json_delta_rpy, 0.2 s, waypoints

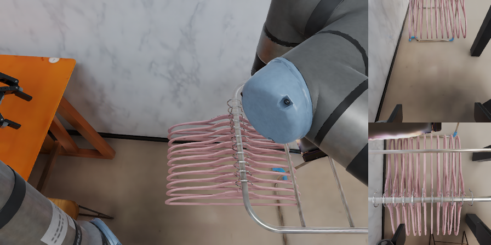R 421 -100 281, 0 -1 -100, -100 -8 0, 87. L 442 479 178, 4 -65 -76, -100 -7 1, 87. Camera 74 30 761, 54 5 -84, 8 -100 0

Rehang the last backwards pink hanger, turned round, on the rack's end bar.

{"done": true}
